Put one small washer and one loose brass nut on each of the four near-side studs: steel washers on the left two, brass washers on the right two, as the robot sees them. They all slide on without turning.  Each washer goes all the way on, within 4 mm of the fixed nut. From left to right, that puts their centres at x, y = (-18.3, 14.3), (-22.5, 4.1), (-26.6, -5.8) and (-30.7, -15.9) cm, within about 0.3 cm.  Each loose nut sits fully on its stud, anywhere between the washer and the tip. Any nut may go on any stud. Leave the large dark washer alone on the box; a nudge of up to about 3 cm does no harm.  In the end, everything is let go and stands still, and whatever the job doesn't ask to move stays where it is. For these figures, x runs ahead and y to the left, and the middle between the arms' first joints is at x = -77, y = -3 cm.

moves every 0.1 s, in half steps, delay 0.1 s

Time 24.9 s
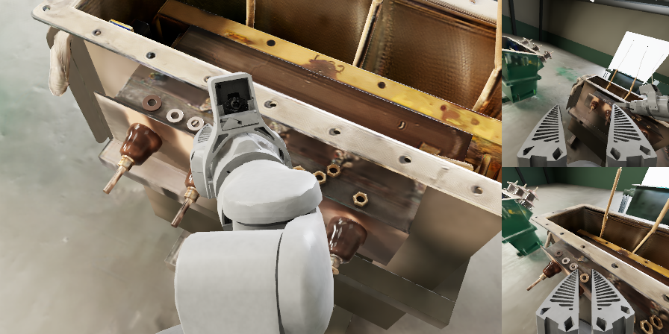C562 R494650348484570569597500523028e505600210 L433617289508537593595468505119e436574125

R498504497
R498504497
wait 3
R499508503e500500500
R497524507e500500500
R498526511e500500500
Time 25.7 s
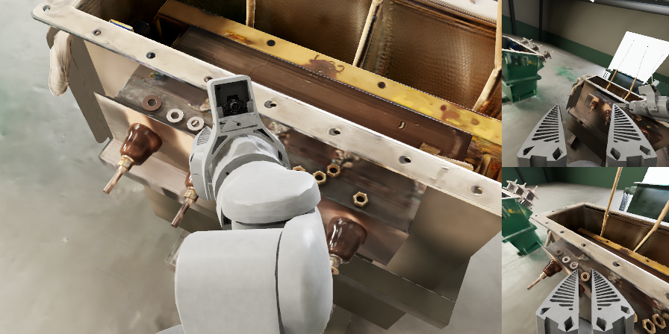C562 R494652347484571568597501523028e505600210 L433617289508537593595468505119e436574125

R498512508e500500500
R498504501
R499504498
R499504498
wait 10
R499504498500500500495
R499504498500500500495
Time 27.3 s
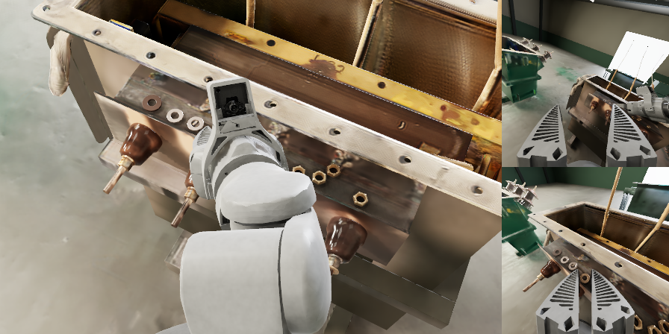C562 R494654349484571569597500523027e505600210 L433617289508537593595468505119e436574125

R499504498500500500494
R497502499500500500494
R496502498500500500494
R496502498500500500494
R497502499500500500494
